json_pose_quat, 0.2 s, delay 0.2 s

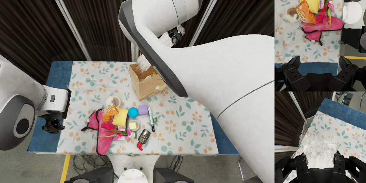R 619 -159 423, 16 -32 -93, -90 -44 0, 42. L 326 254 311, -1 -2 -100, -100 -1 1, 85. Camera 194 -38 873, 39 2 -92, 2 -100 -1
{"right": {"position": [0.619, -0.159, 0.423], "rotation": [0.094, 0.835, -0.520, 0.154], "gripper": 0.042}, "left": {"position": [0.326, 0.254, 0.311], "rotation": [0.010, 0.712, -0.702, 0.003], "gripper": 0.085}}

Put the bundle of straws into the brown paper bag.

{"right": {"position": [0.607, -0.138, 0.372], "rotation": [0.132, 0.825, -0.507, 0.211], "gripper": 0.002}}
